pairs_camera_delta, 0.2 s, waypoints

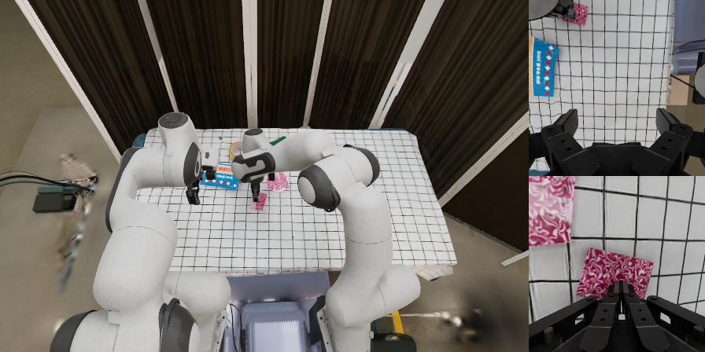R -37 94 1341, 1 78 63, 4 63 -78, 1. L -216 47 1017, 0 55 83, 2 83 -55, 85. Camera 1202, 2 -54 -84

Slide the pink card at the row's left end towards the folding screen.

R: position x=+27 y=+18 z=-10 rotation rx=+0.1 ry=-0.3 rz=+0.2 grip=-1
